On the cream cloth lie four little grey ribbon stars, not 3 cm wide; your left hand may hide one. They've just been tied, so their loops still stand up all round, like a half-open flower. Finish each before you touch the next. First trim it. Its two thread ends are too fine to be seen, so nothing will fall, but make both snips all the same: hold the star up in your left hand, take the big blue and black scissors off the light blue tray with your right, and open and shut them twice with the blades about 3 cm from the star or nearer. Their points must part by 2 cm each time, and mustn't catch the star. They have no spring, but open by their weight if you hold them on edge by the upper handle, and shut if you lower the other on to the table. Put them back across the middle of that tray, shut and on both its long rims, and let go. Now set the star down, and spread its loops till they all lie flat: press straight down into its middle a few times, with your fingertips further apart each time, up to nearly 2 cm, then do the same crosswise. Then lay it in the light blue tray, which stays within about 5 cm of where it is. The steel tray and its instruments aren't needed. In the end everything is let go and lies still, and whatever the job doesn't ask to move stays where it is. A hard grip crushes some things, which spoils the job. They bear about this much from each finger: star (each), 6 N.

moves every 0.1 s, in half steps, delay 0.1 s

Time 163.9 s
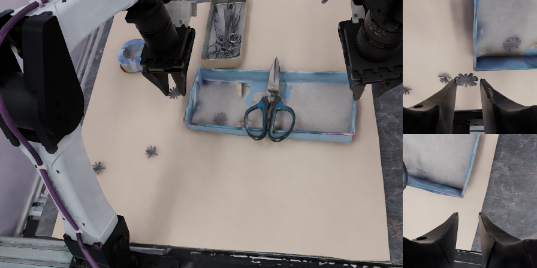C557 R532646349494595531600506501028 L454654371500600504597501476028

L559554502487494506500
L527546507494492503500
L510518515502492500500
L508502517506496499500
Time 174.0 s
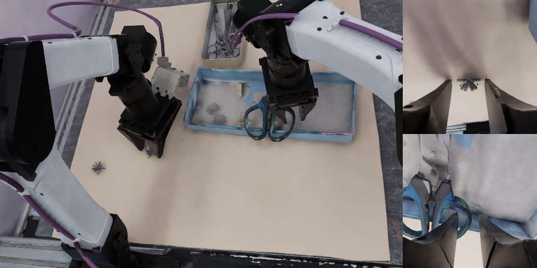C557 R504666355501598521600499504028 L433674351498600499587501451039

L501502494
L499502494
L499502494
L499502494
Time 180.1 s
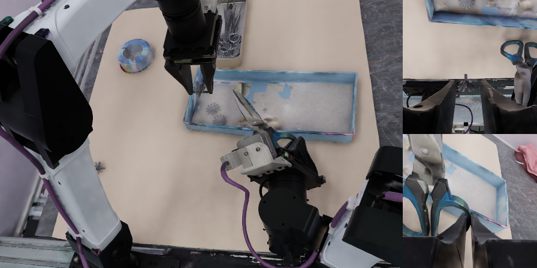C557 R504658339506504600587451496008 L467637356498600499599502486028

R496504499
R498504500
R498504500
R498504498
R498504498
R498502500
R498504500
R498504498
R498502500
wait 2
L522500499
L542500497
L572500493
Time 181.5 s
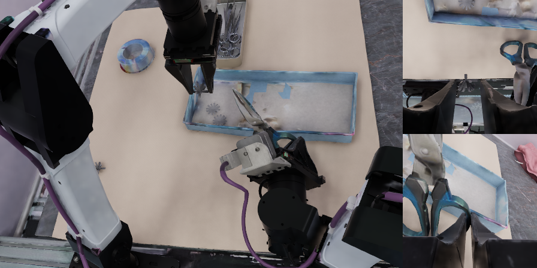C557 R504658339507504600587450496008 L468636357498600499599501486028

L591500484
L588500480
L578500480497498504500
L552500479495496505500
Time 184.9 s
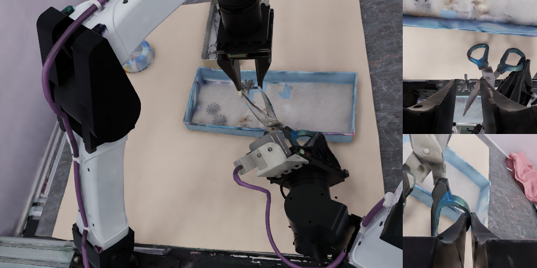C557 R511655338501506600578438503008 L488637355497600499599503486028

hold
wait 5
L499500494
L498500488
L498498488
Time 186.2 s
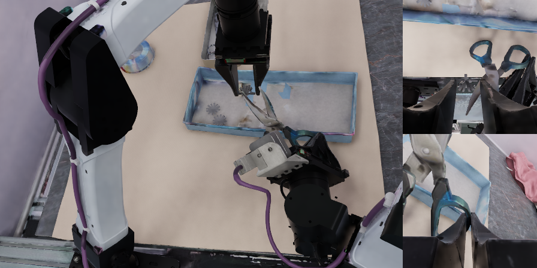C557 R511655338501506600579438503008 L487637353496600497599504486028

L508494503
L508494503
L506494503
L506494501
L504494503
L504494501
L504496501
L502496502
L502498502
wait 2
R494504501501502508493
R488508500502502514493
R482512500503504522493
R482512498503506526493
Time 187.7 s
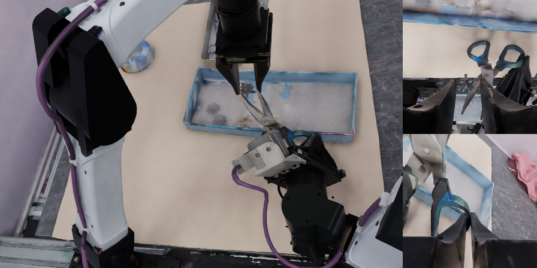C557 R509655338501506600581441503008 L487637353497600498599503486028

R481512496504510528493
R483512496504512528493
R486508498503510524493
R488504498503510520493
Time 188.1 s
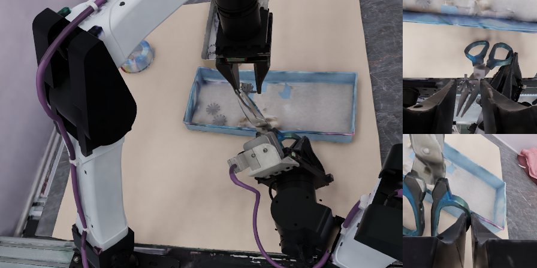C557 R505657338501504600587450501008 L487637353497600498599503486028

R494500497502508512493
R490500499501506510493
R488498500501504508493
R488500500501502508493
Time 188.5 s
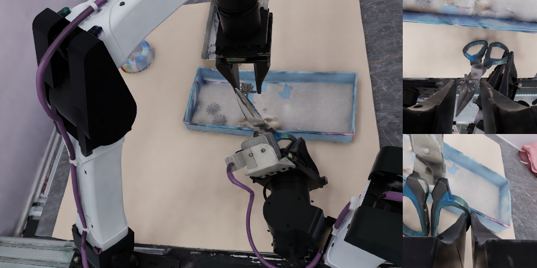C557 R504658339504504600589454498008 L487637353497600498599503486028

R499500496501502508493
R509500495501502510493
R517500492501500508493
R523498491501500506494
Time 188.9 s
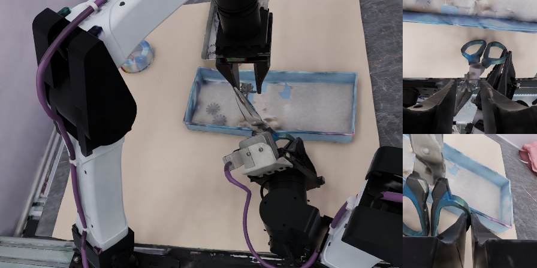C557 R503658339505504600589455497008 L487637353497600498599503486028

R533494492499498494493
R540488495498496482493
R538486495497498480493
R536484497497496476493
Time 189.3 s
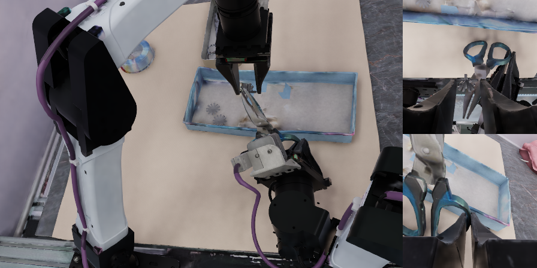C557 R505658338503504600589455499008 L487637353497600498599503486028

R532484498497496474493
R534484498496496472493
R530486496497496476493
R530484498496496472493
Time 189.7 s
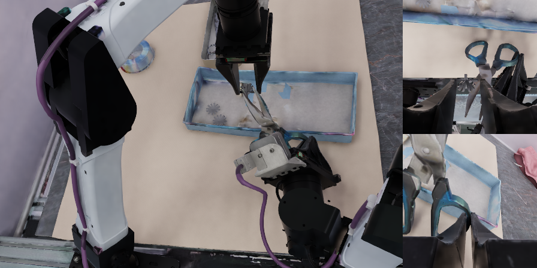C557 R508657338502505600585447501008 L487637353497600498599503486028

R532482498496496468493
R530484498496498472493
R524488497497498480493
R518492498498500488493
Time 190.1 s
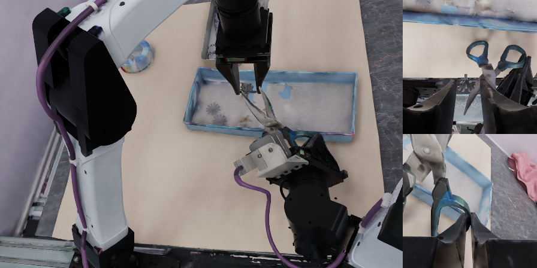C557 R511655338500506600579439503008 L487637353497600498599503486028

R516494498499500490493
R500500500500500500493
hold
hold
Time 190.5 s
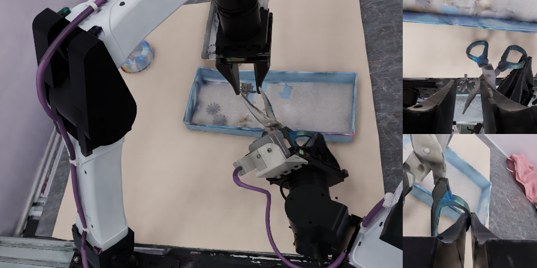C557 R511655338500506600578438503008 L487637353497600498599503486028

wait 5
R494504501501504508493
R488508502502506516494
R480512503503508522493
R474514501503508526493
R473512497504510528493
R479512497503510526493
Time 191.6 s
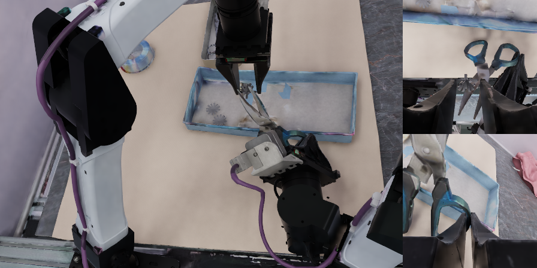C557 R507656339500505600583445503008 L487637353497600498599503486028

R483510496503510524494
R485506496503510520493
R485504496502508516494
R488502498504508514494
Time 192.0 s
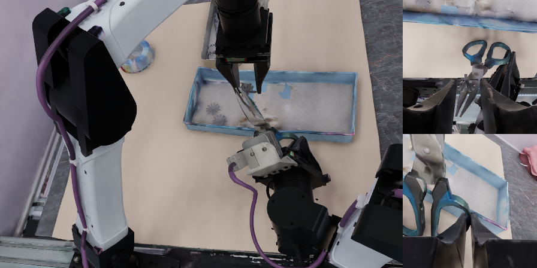C557 R504658339502505600588452500008 L487637353497600498599503486028

R486502498503508510494
R484500498503506508494
R488500498501506508493
R490500497501502508494
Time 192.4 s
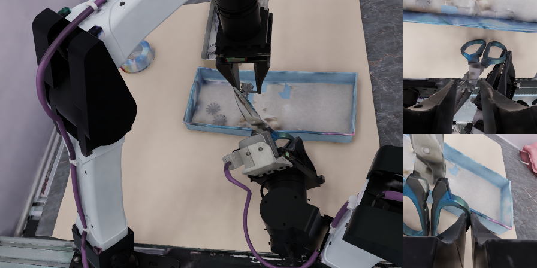C557 R503658339504504600589454498008 L487637353497600498599503486028

R491500495501502508493
R491500495501500506494
R500500500500500500494
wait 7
L468500516
L436500533
L410516538504500499500
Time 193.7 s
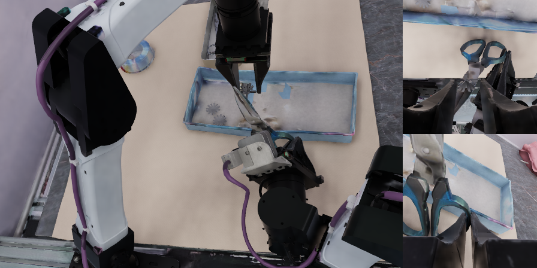C557 R503658339505504600589454497008 L487637353497600498599503486028

L395536534504502501500
R500486502489496522494 L385560529508506501500
R499470504478494545494 L384572535512510500500
R499456508466492563494 L377582544516510500500
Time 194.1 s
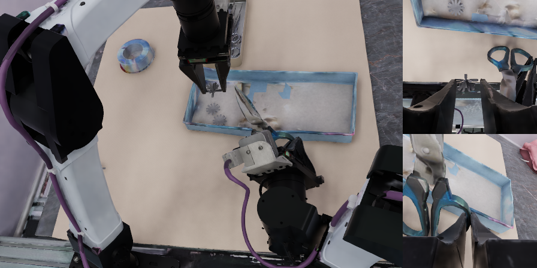C557 R503658339505505600589455497008 L472639358498600499599501490028

R495444511461492576494 L372584553518510500500
R492446515454496579494 L374588557520510499500
R490458519445498574494 L374590557520512499500
R481470525436498563494 L396586550518514502500
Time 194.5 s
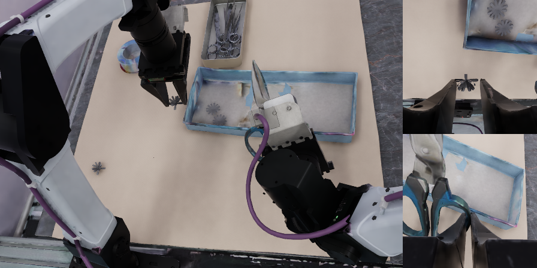C557 R505654341498528596598480508007 L450651363500600505600500492028

R477474527428498554494 L417580541516514500500
R479478527423498544494 L455572524506514501500
R481480525418496537494 L479568509496514502500
R481492523417496529494 L494562499488510504500
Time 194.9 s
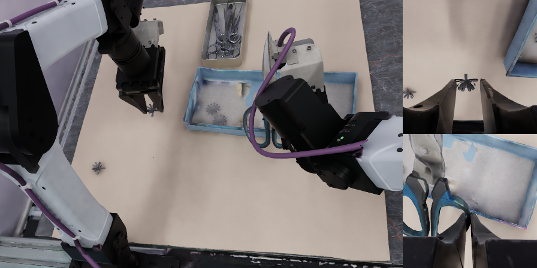C557 R505651347491559580600503509007 L437660368500599512599501490028

R482510516414494521494 L494566489482508504500
R485522510421496510494 L494558483482506504500
R489520507430496501494 L494544483486504504500
R489516506444498491494 L494534485490504503500
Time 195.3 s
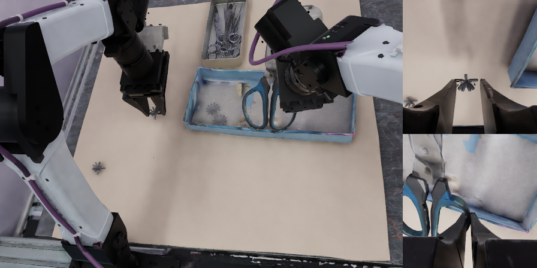C557 R505654354487586549599512504007 L437665368500600509599501487028

R491514505458498485494 L496532484490504501500
R498516502472498484494 L496532482490504501500
R504518499482500484494 L494532483490504501500
R504512501491500489494 L496528482490502501500
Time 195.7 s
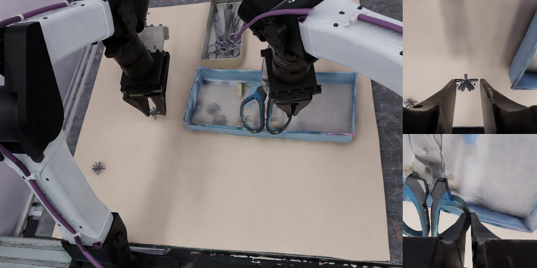C557 R503661354495596526600504503007 L437666368500600509599501487028

R499506508498500496494 L496520488492502501500
R492496517 L498510496
R489488522510500503494
R486482528513500506494
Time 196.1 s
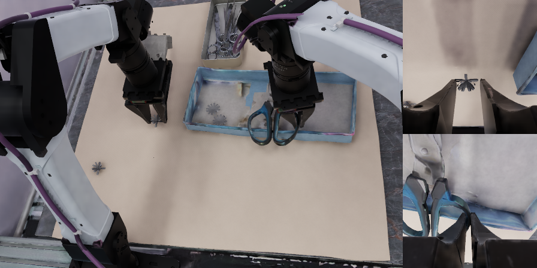C557 R505666351501599517600498503007 L437669366499600505599501485028

R486482528513500506494
R486482528513500506494
R486482528513500506494
R486482528513500506494
R487482526513500506494
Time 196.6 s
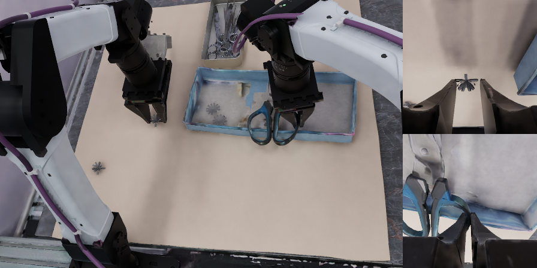C557 R505666351501599517600498503007 L436669367499600505599501485028

R489486522513500504494
R492490519510500503494
R494490515508500503494
R497492508
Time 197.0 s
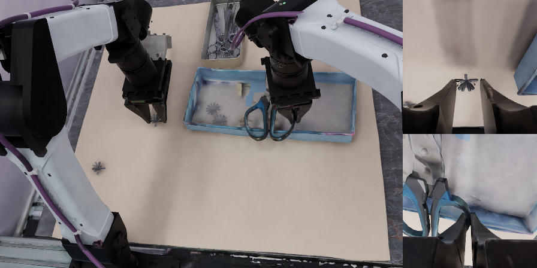C557 R504665354499598520600500503007 L436669367499600505599501485028

R499492506
R500492502
R502492500
R502494498
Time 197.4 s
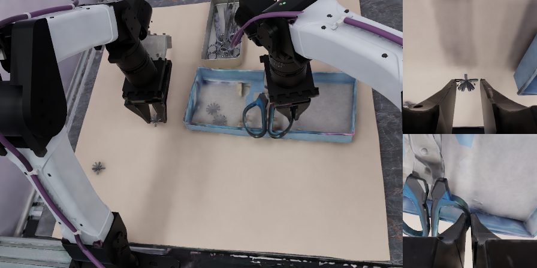C557 R503665355499597522600501503007 L436669367499600505599501485028

R502494498
R502494498
R501494496
R501494496
R501494496
R501494496
R502494498
R500496498
hold
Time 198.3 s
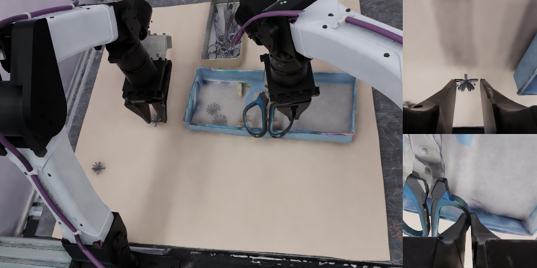C557 R504664355499597523600501503007 L436669367500600505599501485028

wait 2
R503506496496508499494
R507510493494518497494
R507516491493518495494
R507522493493514495494
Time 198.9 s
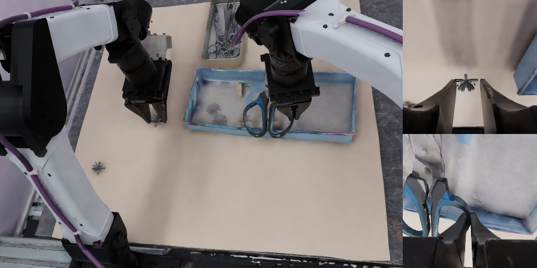C557 R504664355499597523600501502007 L436669367499600505599501485028

R503526496493510495494
R503530496493508495494
R503530496493506495494
R502528498493506495494
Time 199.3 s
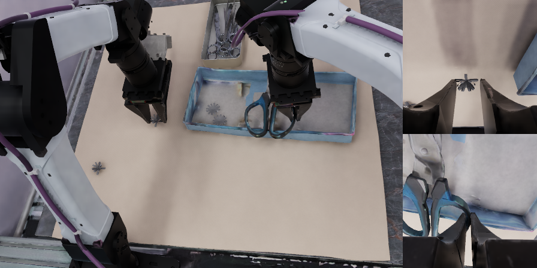C557 R504664354501598522600500498007 L436669367500600505599501485028

R501530496493506495522
R501528496493506495522
R500528498494504497519
R502530498494504497500
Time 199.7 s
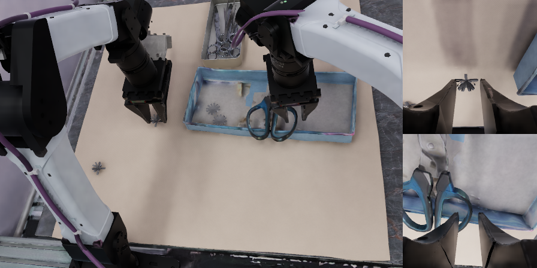C557 R505664354501598521600500497027 L436669367500600505599501485028

R502530498494504497500
R503528496493502495500
R501518496
R502504500 L499508496496500501500
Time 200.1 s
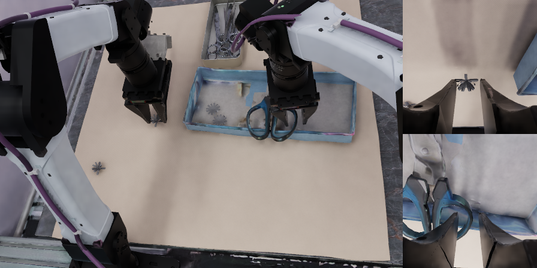C557 R505667354503598519600498496028 L436669367500600505599501485028

R500494500 L499518492492500503500
R497476504504500503500 L499526490490500503500
R497460506509500505500 L498532488488500504500
R493440509513500508500 L499526490490500503500
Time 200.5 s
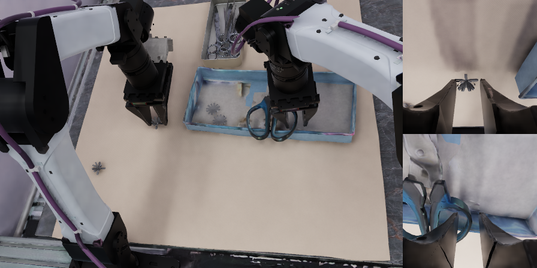C557 R505668353504598518600497495028 L436671366499600502599501485028

R493420511518500512500 L499520492492500503500
R492396513522500515500 L499512496
R492380513524500517500 L500508498
R507382505520500514500 L500506498
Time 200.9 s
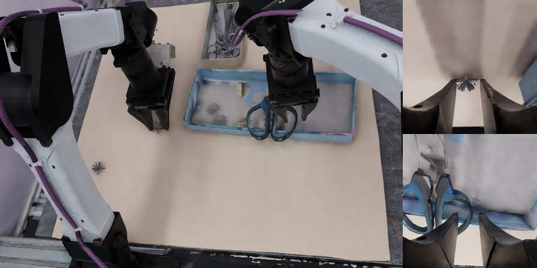C557 R504662354501598522600500495028 L436674365498600498599501485028

R522394495513500510500 L500504500
R561412486509500505500 L500504500500500500509
R594426480504500503500 L500502500500500500509
R626446474 L500502502500500500507
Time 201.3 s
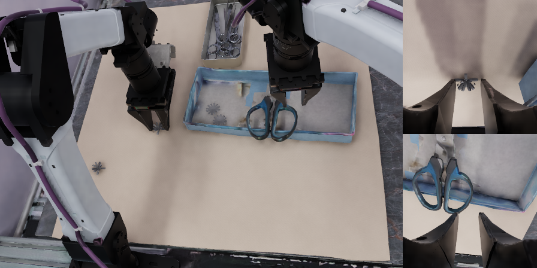C557 R506650353498596527600504495028 L436674365498600498599501485032

R639462480505498505500 L500500500
R615486485507494507500 L502472512512500498500
R587502489509490509500 L503442522524500497500
R540504501511488511500 L504424528530500496500
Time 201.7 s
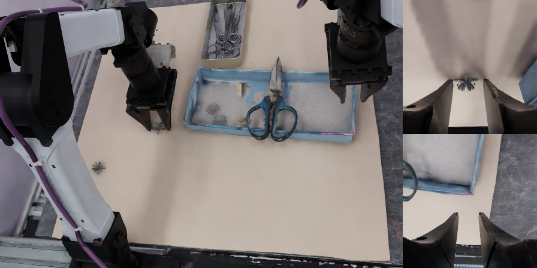C557 R527646349502597525599501490028 L436674365498600498599501485036

R509498505509486511500 L504408532536500495500
R492488513511488511500 L501426522528476494500
R489486511509490511500 L497452510517452492500
R493486507509492509500 L492490497501414490500
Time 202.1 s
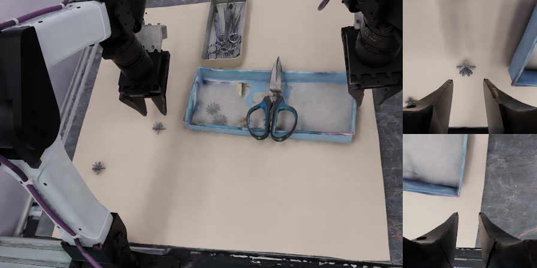C557 R533648348501597526600502492028 L437664368501599512599501487036

R495486505507494509500 L487516490491386489500
R496486502507496507500 L488532481483382490500
R498488502505498505500 L492546473479390493500
R498494502 L497542474481424494500
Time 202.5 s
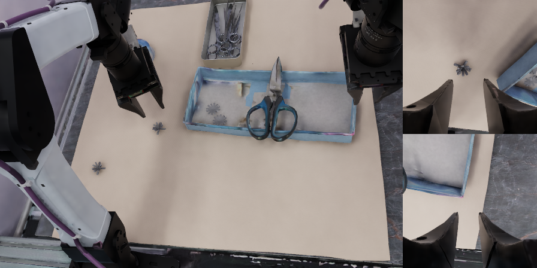C557 R532647348497596528600505495028 L435663369500599512595496530036

L501528478486454498500
R502506498 L501512490494478499500
R502506498 L499504492496488501500
R502506498 L499504492496494501500
